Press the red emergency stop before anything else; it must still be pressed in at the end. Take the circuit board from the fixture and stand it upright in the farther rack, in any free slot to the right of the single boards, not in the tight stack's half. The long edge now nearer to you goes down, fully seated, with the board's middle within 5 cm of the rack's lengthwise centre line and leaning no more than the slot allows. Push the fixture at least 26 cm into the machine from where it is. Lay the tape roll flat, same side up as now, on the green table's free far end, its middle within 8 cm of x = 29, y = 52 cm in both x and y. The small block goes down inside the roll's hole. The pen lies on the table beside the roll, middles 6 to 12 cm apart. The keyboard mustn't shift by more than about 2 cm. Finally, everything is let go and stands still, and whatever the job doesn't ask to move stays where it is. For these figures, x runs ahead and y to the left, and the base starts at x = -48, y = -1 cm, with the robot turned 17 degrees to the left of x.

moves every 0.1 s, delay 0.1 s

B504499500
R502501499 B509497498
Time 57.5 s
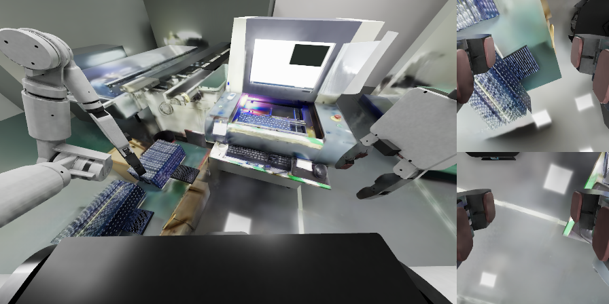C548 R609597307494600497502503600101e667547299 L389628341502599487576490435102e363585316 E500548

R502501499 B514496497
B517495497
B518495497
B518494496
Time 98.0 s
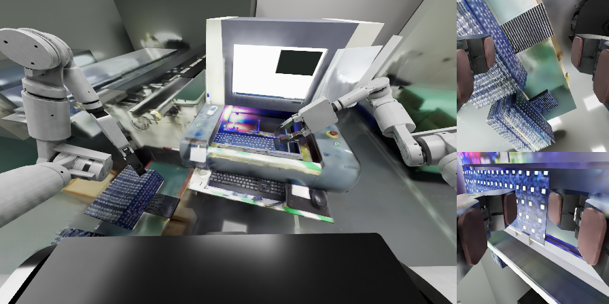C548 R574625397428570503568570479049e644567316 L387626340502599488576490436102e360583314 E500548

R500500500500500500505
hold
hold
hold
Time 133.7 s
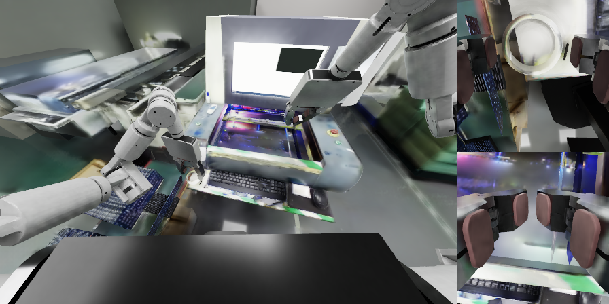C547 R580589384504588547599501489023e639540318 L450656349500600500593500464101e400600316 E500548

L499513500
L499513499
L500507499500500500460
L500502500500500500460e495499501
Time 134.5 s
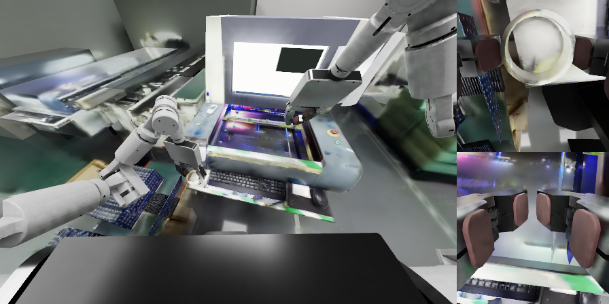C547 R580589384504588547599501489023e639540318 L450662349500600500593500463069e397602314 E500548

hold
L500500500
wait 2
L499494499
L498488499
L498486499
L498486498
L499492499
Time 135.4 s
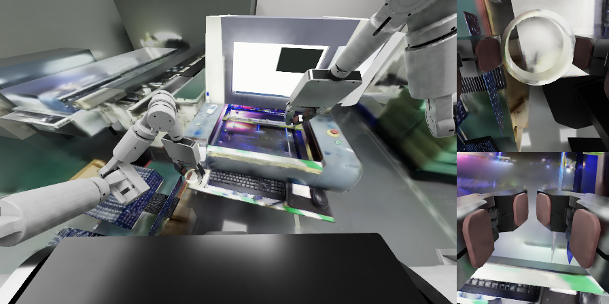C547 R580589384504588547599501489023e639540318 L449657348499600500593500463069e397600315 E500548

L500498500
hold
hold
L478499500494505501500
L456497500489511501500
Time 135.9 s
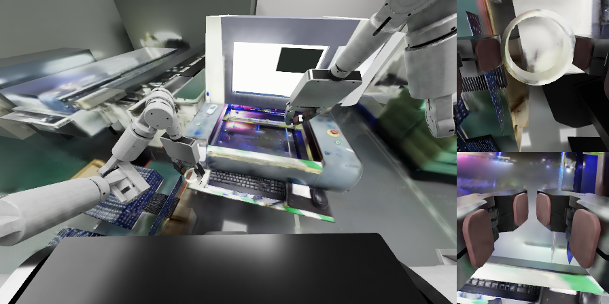C547 R580589384504588547599501489023e639540318 L448656348500600498592500461069e396599316 E500548

L447498507492507501500
L445501511495502501500
L445503513
L446505515500497501500
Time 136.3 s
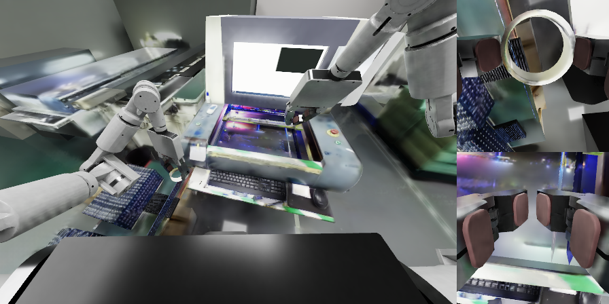C547 R580589384504588547599501489023e639540318 L425656350498599487588496453069e383594316 E500548

L446506515500496501500
L446506515500496500500
L447507517501496500500
L448508519501496501500
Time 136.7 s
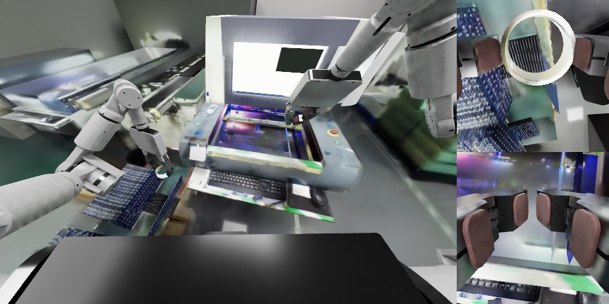C547 R580589384504588547599501489023e639540318 L402657357498599488590496457069e369592313 E500548

L460515530502497501500
L473521540504497500500
L489524543504498499500
L501526545504500499500
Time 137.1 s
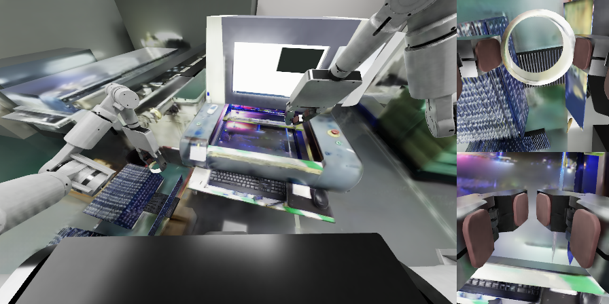C547 R580589384504588547599501489023e639540318 L388665371498600492592498460069e362590312 E500548

L506529544504500499500
L507532541504499499500
L507541531503500500500
L506548523502500500500
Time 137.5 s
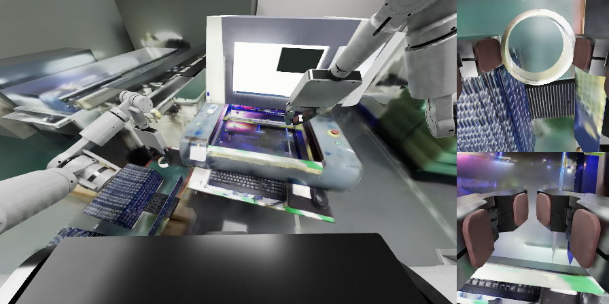C547 R580589384504588547599501489023e639540318 L389678390500600499592500461069e368588315 E500548

L504551513
L503555504
L503556502
L503556501
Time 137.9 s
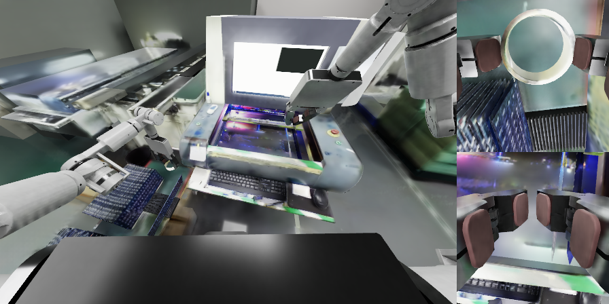C547 R580589384504588547599501489023e639540318 L391701397500600501592500461069e374592316 E500548

L503546499
L502536498
L500525499
L500517499
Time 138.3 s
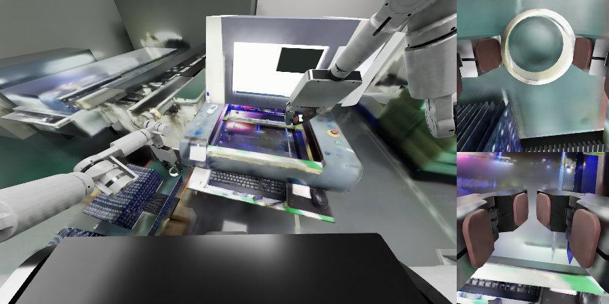C547 R580589384504588547599501489023e639540318 L391720396500600500592500461069e381595316 E500548

L500508500500500500540
L501501500500500500540
L500499500500500500514
L500498500
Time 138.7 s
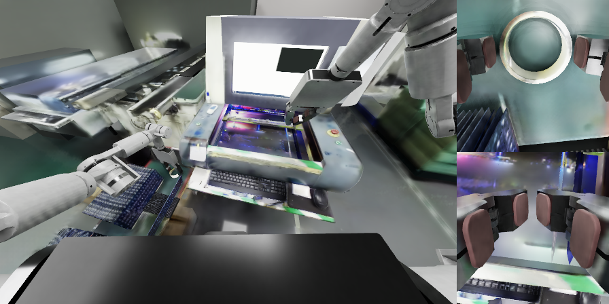C547 R580589384504588547599501489023e639540318 L392723396500600500592500461097e383594317 E500548

L500485500
L500472500
L499468501
L499468501
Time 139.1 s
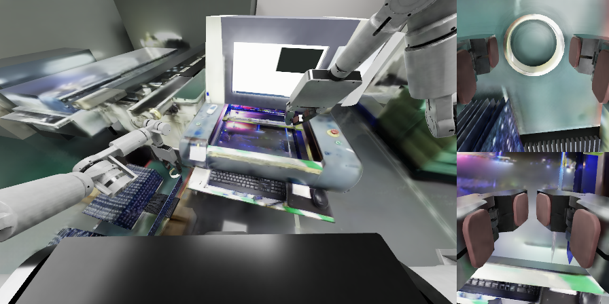C547 R580589384504588547599501489023e639540318 L392714396500600500592500460097e380594316 E500548

L499483501
L500496501
hold
hold
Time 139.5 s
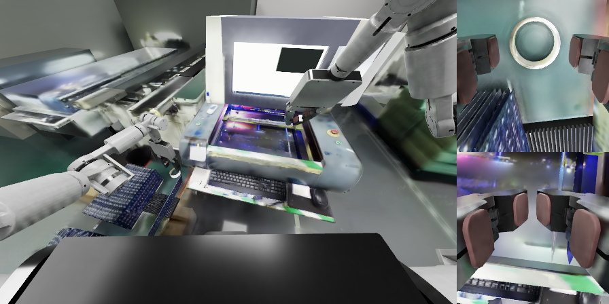C547 R580589384504588547599501489023e639540318 L392707397499600500592501460097e377592316 E500548

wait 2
L497479497499503500482
L495456494497506500482
L494449495497506501500
L494448495498506501500
L494450488498507500500
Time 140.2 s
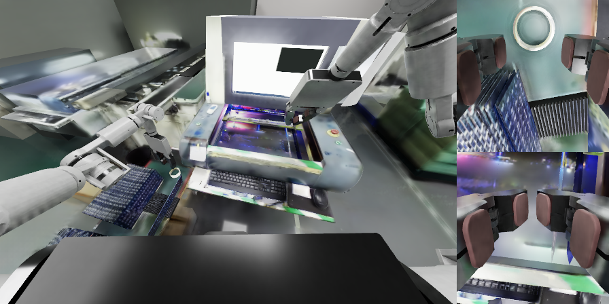C547 R580589384504588547599501489023e639540318 L390691393499600495588499453079e374587318 E500548

L493452483497508500500
L493457477498508500500
L493459472498508500500
L493463468498509499500
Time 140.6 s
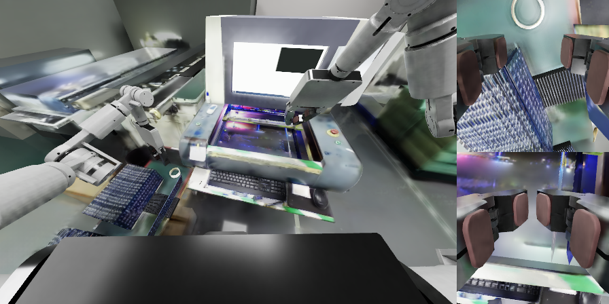C547 R580589384504588547599501489023e639540318 L388670384498600492582497443078e368581317 E500548

L492467464498508499500
L496467463499508500500e488509492
L501468462499508500500e494509494
L517472467500506499485
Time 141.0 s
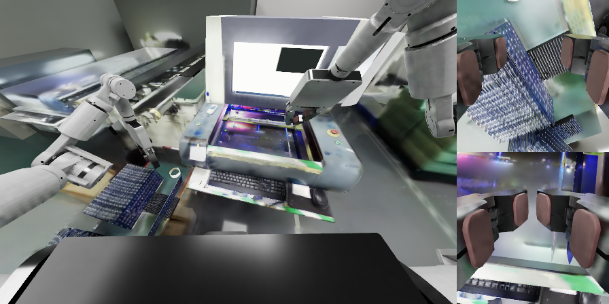C547 R580589384504588547599501489023e639540318 L386655367497599489574494433078e361583314 E500548

L528475470501505500485
L539482478502503500500
L546487485503500500500
L550490488503499500500
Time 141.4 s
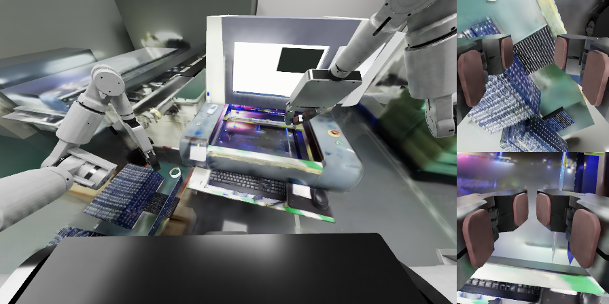C547 R580589384504588547599501489023e639540318 L399645356497600491572496431062e366586315 E500548

L551491489503500500500
L551493489503500500500
L550494490503499500500
L541505492
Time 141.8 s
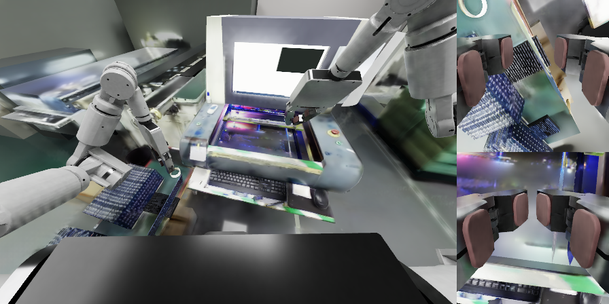C547 R580589384504588547599501489023e639540318 L421642351497600495573499432062e380589318 E500548

L532516493
L516511495
L504503498
hold
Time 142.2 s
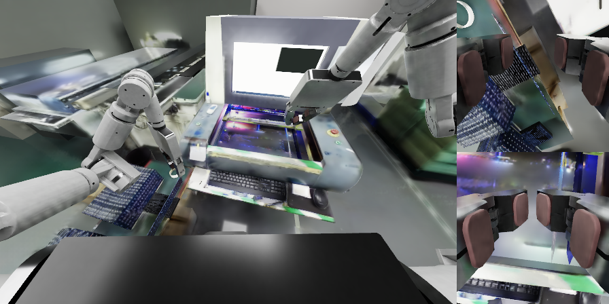C547 R580589384504588547599501489023e639540318 L432645349497600495573499432062e388591319 E500548

hold
B498498494
B495496488
B493494483
B491492481
B490491478
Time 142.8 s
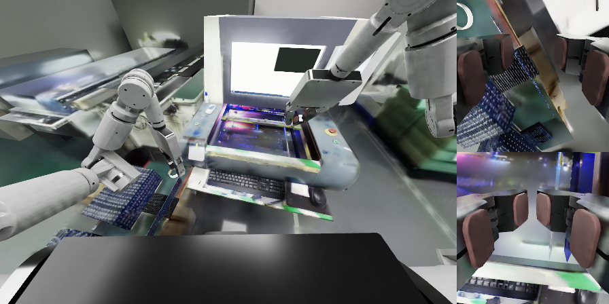C547 R581589383504588547599501489023e640540317 L432645349497600495573499431062e389591319 E500548

B490491477
B490491477
B490491477
B490491477
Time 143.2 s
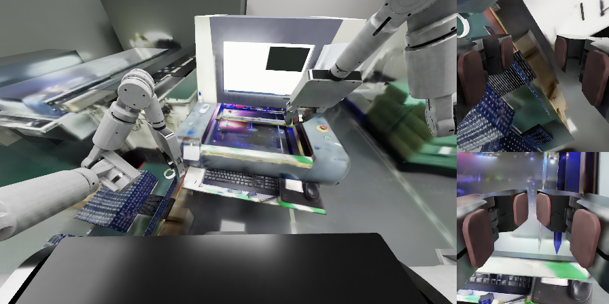C548 R580593383504588547599501489023e639544318 L432649349497600495573499431062e388595319 E500548

B490491477
B491491477
B491491476
B491491476
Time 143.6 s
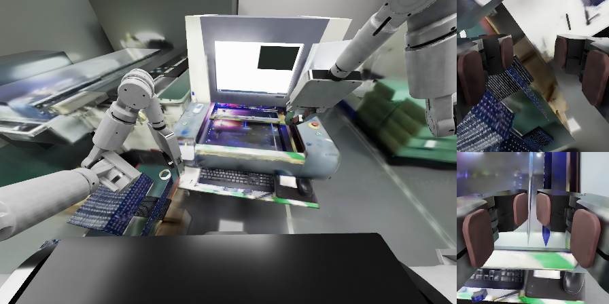C548 R580592381505588547599501489023e639544315 L432648347497600495572499431062e388594317 E500548

B490491476
B490491476
B490492477
B490492477
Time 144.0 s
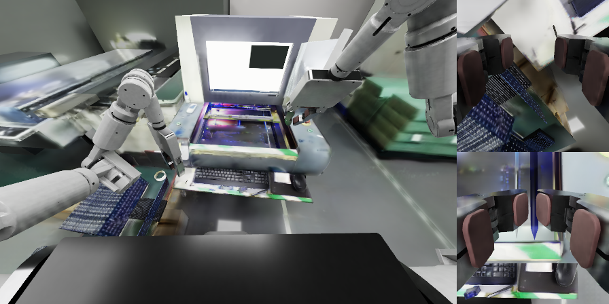C548 R578591381504588547599501489023e637542315 L430647346497600495573499432062e386593316 E500548

B490492477
B491491476
B491491477
B491491477
